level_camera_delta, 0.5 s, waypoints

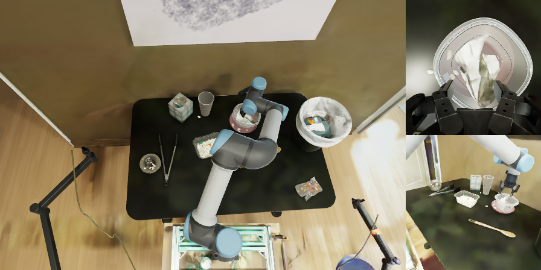R 305 1360 831, -3 100 -2, 84 4 55, 60. Camera 1496, 2 89 45, 100 -2 0

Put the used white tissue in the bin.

R499572500500498500501
